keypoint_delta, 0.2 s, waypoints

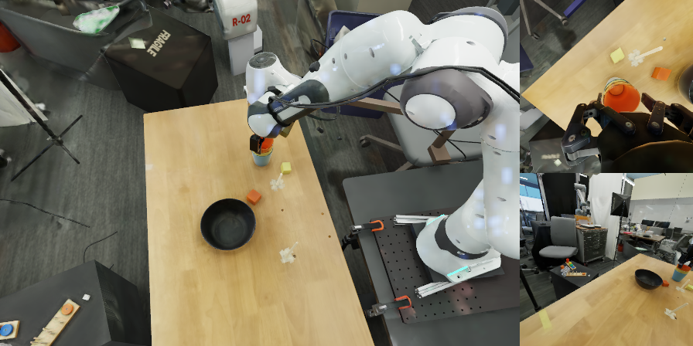R 13 891 635, 2 100 -2, -42 -1 -91, 88. Camera 1006, 0 86 50, 100 0 0

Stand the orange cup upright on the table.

R498503502495500505495501505
